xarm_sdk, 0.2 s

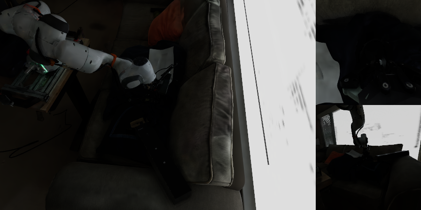R 710 -49 123, 26 4 -97, -1 -100 -5, 14. Camera 905 -796 1269, -14 53 -84, 97 26 0
arm.set_servo_cartesian([709.7, -49.0, 122.9, -177.2, -14.7, -1.5])
arm.set_gripper_position(138)

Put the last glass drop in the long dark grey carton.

arm.set_servo_cartesian([690.0, -62.9, 182.0, -182.1, -16.1, -8.1])
arm.set_gripper_position(2)
